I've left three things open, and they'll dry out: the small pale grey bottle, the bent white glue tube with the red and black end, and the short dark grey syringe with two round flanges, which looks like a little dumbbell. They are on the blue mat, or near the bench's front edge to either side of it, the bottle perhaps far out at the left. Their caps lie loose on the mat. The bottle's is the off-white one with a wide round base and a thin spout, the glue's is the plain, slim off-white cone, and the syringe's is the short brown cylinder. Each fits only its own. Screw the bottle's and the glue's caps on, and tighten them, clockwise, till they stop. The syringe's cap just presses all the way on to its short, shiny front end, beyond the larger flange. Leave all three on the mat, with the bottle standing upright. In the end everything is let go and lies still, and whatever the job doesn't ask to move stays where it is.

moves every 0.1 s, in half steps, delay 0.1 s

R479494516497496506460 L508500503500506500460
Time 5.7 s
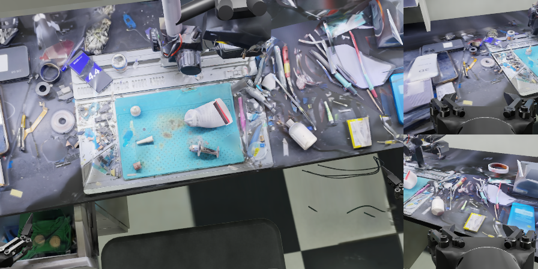C575 R598780314459558570586501551090e585761187 L407781286510558581599501487089e425736143

R460488531492490511460 L517498507500512500460
R442482540492484511460e573476525 L522498512500516500460
R438482540492484509476e579466522 L526496513500516500472e440476507
R437490531491482506487 L526496513500516500483e433470508
R458492521493488503495 L517502505498512502492
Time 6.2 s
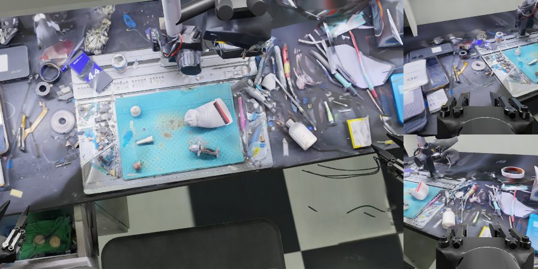C575 R586777321447558562581511558040e596757192 L412780289519558579597502476037e417734144

R454490520495488503500e549474519 L517502507498512500500
R438490519495484503500e575446513 L526500511498514500500
R430494518494480501500 L530498514498516500500e444480520
R452500508494486497500 L521498510500512500500e451472514
R450498505497486495500e562442519 L519500507500512500500
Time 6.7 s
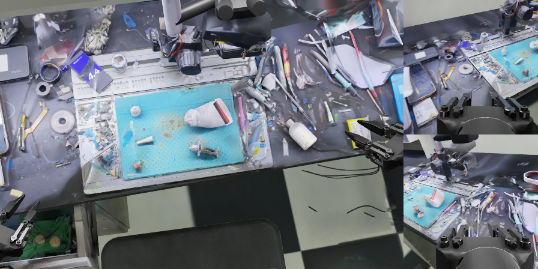C575 R573774327439558554573516566037e610749198 L418779291528559576593502464032e406730148

R436498505495484495500e568432527 L527502509498514500500
R424500503495480493500 L532498514498516500500
R447500499497486493500 L521498510500510500500e456476520
R445498498497486491500e547446535 L520498512500510500500e451470524
R436502497498484489500e557428547 L527504509498514500500
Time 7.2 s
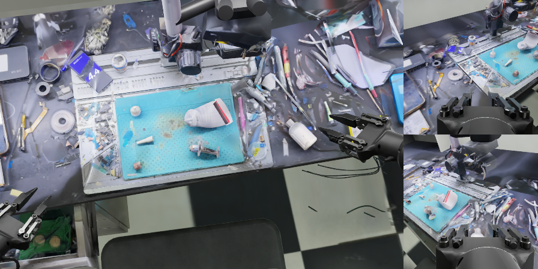C575 R559772328435561545566516573037e622738205 L424779294536559572589502454032e395726153

R422504492499480486500 L532500514498518500500
R446504492498486489500 L521500510500512500500
R445502490498484487500e538436558 L520500512500510500500e460478531
R437506491499484482500e545412579 L530502514498514500500e450472542
R424508482500478478500 L534504514498518502500
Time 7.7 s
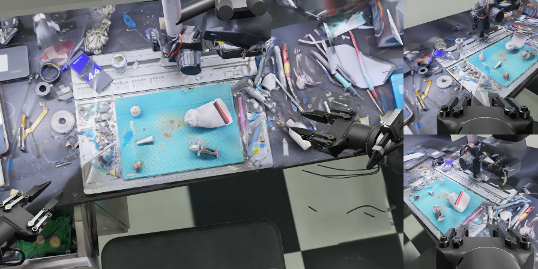C575 R544772328437568538559510580037e632723218 L430779297544560567583501444032e385722161

R450508485499484486500 L521502510500510500500
R451508487499486484500e519410587 L524502512500512500500
R441512487500484476500e513356628 L534506514498518500500e451470560
R439514479501480474500 L532504516500518500500e450464562
R441522475499480469500 L534510516500518500500
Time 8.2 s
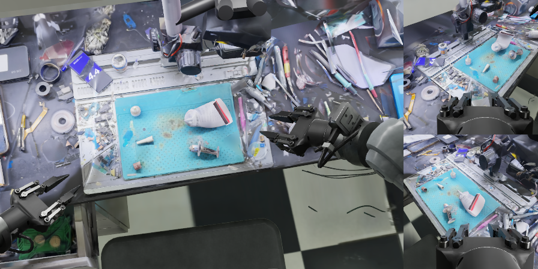C575 R528774326445578530549501587037e635694245 L439780301554561558573501432032e373716176

R438526475498480465500 L541514520498522500500
R454520475499480471500e416344637 L528510515498516502500
R453520477499480471500e392364627 L525514517500516502500
R456526484500482464500 L541520520500522500500
R442526481501478460500 L539530521497526504500
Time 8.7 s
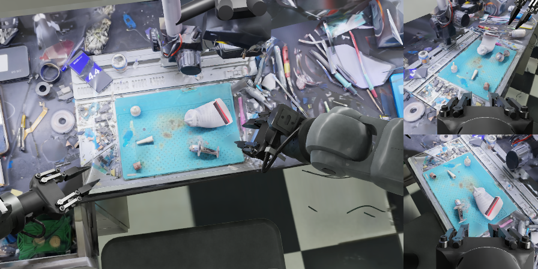C575 R517778322460589524539493592037e620663275 L447782304562561549562501421032e364709193

R447528480499480461500e324414611 L544528524498524500500e525618541
R462518487500486476500e360428566 L529516521500516498500e519578528
R474516495502488478500 L521516518500510498500
R481516494500492478500 L518520513500512500500
R474514495502492480500e380456525 L520520512500512500500
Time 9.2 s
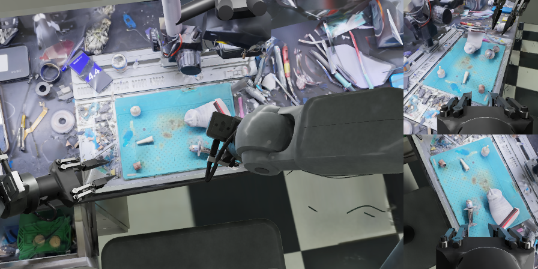C575 R508783319482596520526486595037e588647295 L455788308569562537547500412032e367725202

R478512496501492484500e384452512 L514516511500510500500
R492508501502492486500 L511510508500506500500
R494506501502496490500 L507510507500504500500
R494506499499498492500e440476495 L507510505500504500500
R492506501499496494500e436474493 L508510503500504500500
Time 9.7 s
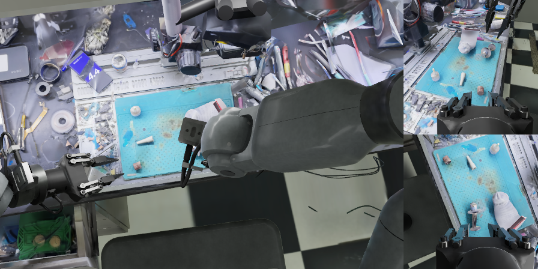C575 R504786317491598519521483596037e569640298 L458792310572562532541500409032e369732207

R495504505501496492500 L506508503500506500500
R496504501501498492500 L506508503
R494504499501498492500 L505508505500504500500
R494504499 L506506503
R496502501 L503502505
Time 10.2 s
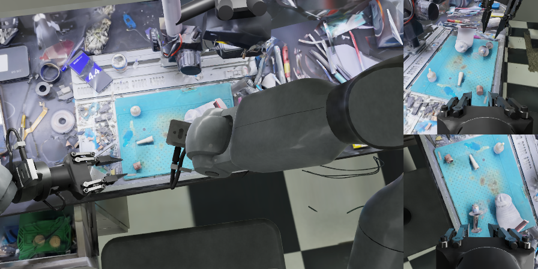C575 R503787317497598519518482597037e558637298 L460794310573562529537499407032e371735209

hold
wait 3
R498520500 L508512501
R498536502 L516522503
R500542498 L518522501
R502532498 L512516502500498498500
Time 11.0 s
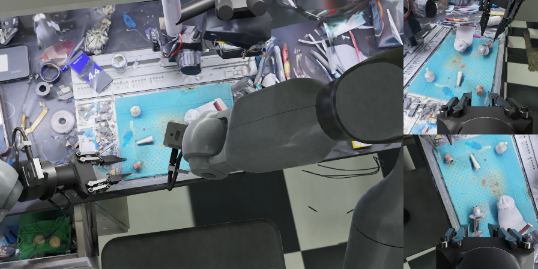C575 R502791318497598519518481597037e556640300 L462797311573562529537499407032e372737210

R502526500 L509512504
R502520502 L510512502
R502518502e507522516 L510510502
R502514502e510522514 L506506503
R500512502 L505506505
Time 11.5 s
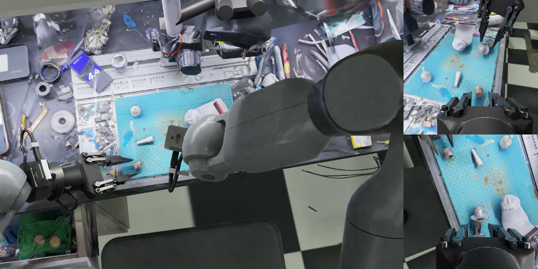C575 R502796318497598519517481597037e554645303 L465800311573562529538499407032e374740211

R500508502 L503504505
R500508502 L504504503
R500510502 L504504503
R499510504 L506506503
R502508502500500500463 L504504503500500500468
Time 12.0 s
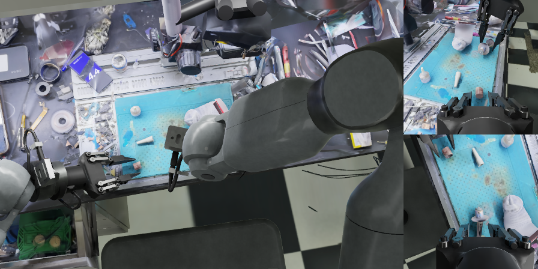C575 R502798318497598519517482597037e555647305 L466801312573562529538499407032e375741211

R502504502500500500463 L502502502500498500468
R502502500500500500475 L500500502500498500479
R500500500500500500491 L500500500500500500484
R500500500500500500491 L502500498500500500484
R500500500500500500491 L502500500500500500484
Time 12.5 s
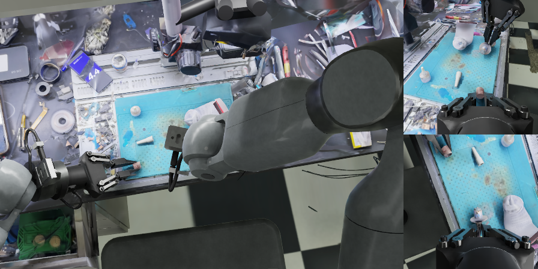C575 R502799319497598519517482597010e555647305 L466801312573562530538499408017e375742212

L500500500
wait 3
R500496500 L500492500
R500492500 L500486500
R502480500 L505460507502504502490
R502470500 L510440514502508502490
R501452504495500503491 L519420528507518507490
R501440506489498506491 L526418535506528511490
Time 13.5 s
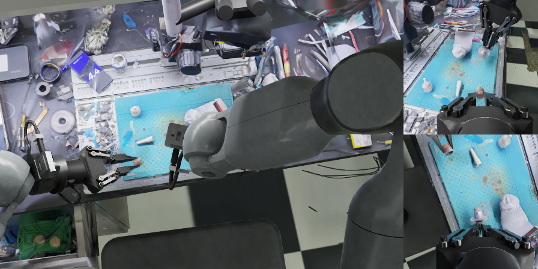C575 R502795318497598518517483597010e557644303 L467793313573564526534500406017e375741217

R505432519486496512491 L539418546508532514490
R505428529485496514491 L539428552508530514490
R510434532485498514491e531454455 L548438549508532514490
R508442532483498513491e507456459 L550446550506530513490
R512458533488498508491 L546462537504526511490
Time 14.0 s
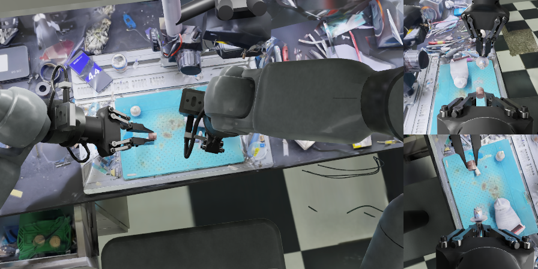C575 R503780320486599501513500599010e568636295 L477776323570571509506507400017e379740243

R505472527491500506491 L536478527504520509490e515458576
R501482514491498506491e493490493 L527490517503516507490e504454556
R500486512493498505491e485488493 L522492514503512507490
R506492509 L515494507501508504490
R501494506498500502491 L513498504
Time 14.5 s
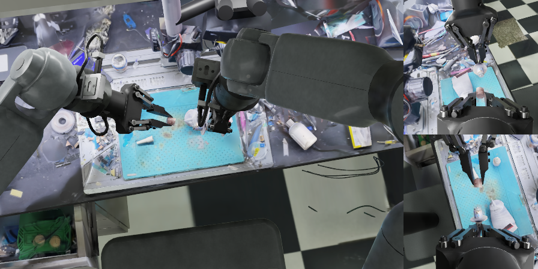C575 R504774325481598493511510599010e568632292 L486771328565576500489510401017e384732261

R497496504 L513500504502504502490e494470519
R497496506498500502491e492496499 L514500502e492464521
Re490496498 L508498503502504502490
R501498504498498502491 L508502501
R500496502 L512500500500504502490
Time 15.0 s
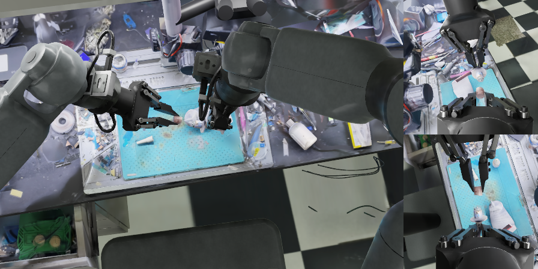C575 R503773325480597490510512599010e567632292 L489771329565576499486511402017e384727265

R499496504498500502491 L512500502e499474516
L508498503e494468513
hold
hold
hold
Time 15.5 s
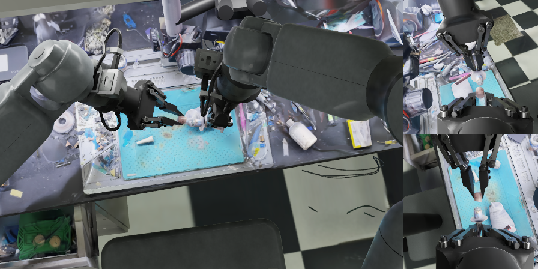C575 R503772325479597489510513599010e567632292 L490771329564577498485510402017e384724267

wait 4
L507500497503494505490
L513500494504490509490
L516500489503496507490
L516502493
L513504496e501486508
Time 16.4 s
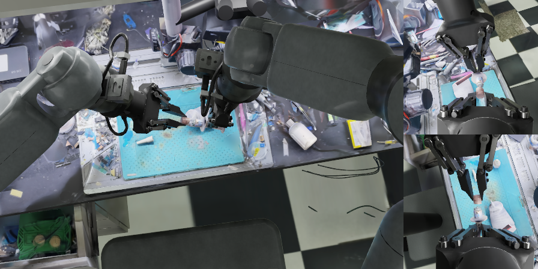C575 R504773325479597489510513599010e567632292 L492771328561579502489512401016e384723268

L513504498e501484508
L513504498
L515504497
L519504497
L519504495
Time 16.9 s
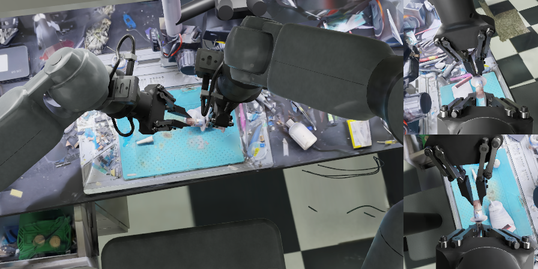C575 R504773326480597489510513599010e567632292 L495771328560580503489512401016e385722269

R494498499 L521504496
R492498499 L523504494e504490511
R488498498 L519504493e503488509
R486496498 L511500494
R486494498 L503496494
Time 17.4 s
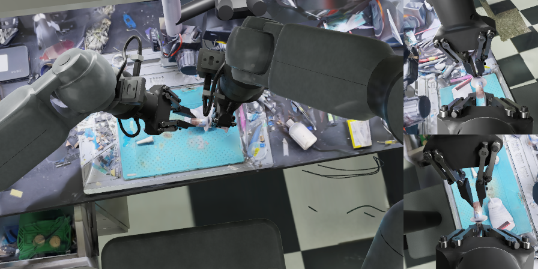C575 R505773326481598489510513599010e567632292 L497772328560580503490512401016e385721270

R484494497 L497496495
R486494498 L492494497
R490496498 L496496497
R494498499 L498496498
L496496499e490482498
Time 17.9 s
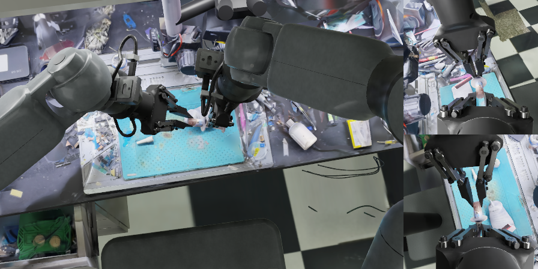C575 R504773326480597489510513599010e567632292 L495772328560580503489512401016e384720270

L492496499e488478498
L490496500
R504502499 L494498501
R506502499
R508502499
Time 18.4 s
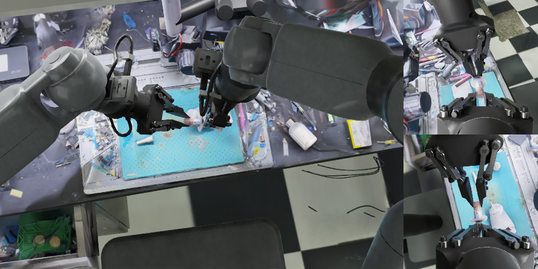C575 R502772325478597489509513599010e567632292 L494771328561579502489512401016e383717269

R508502499
R506502499
R506504499
R506502499
R506502501
R504502501
R504502501
R504502501
R504502501
R504502501
R504502501
R504502501
R504502501
R504502501 L498500502500498500517
R504502501 L498500502500498500517
L498500500500500500514
R489496502 L507498497
R489496502 L507500497
R492498501
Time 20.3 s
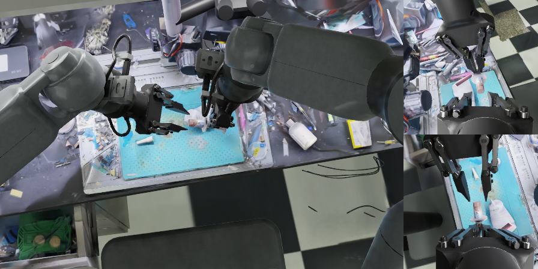C575 R504773325480597489510513599010e567632292 L493771328561580503489512401031e382717269

R494498501
L490490500
L478480500
R493500505503500509491 L461464503
R488500508505498517491 L453456502
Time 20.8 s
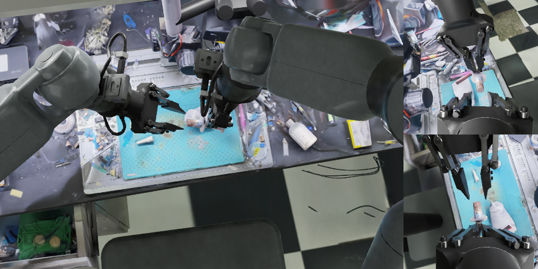C575 R503772326478597489509513599010e568633292 L490769328561580502489511401031e381716267

R489502506506498523491 L443470492
R487504504508498526491 L435488478
R487506502506498521491 L442500473
R484508497508498522491 L444500474
R480510496512500523491 L439500469e465478445
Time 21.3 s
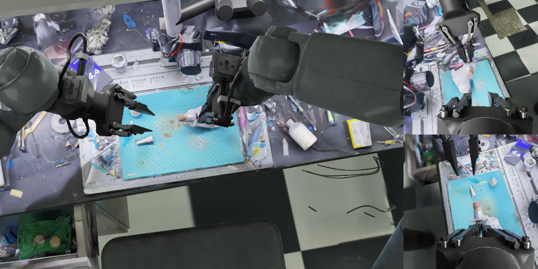C575 R498772328459591496504506600010e578636292 L475764325561580503489512401031e373711257

R483512491511500520491 L442500473e469476448
R479516484516500513491 L441500475
R473522483521500510491 L438500471
R471522470519498507491e510520512 L440500473
R473528469521500494491 L452500475
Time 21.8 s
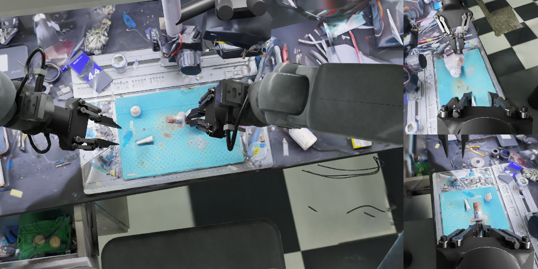C575 R492776328447584511504490599010e583641293 L460764318561580503489512401031e366707244

R468532464527500485491 L455500478
R467532456525494476491 L472500485
R476534455521494471491 L491500494
R477530467522494469491 L503500496
R480530464518492467491e411526533
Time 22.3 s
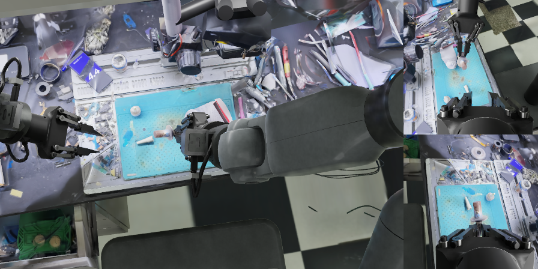C575 R486783323462587532502467594010e568642299 L452764315561580503489512401031e363705237

R483528471519492465491e415534531
R479526472516492468491
R478532474514492470491
R482534478511492475491e412540517
R487526481507494485491e454540518 Le498486500
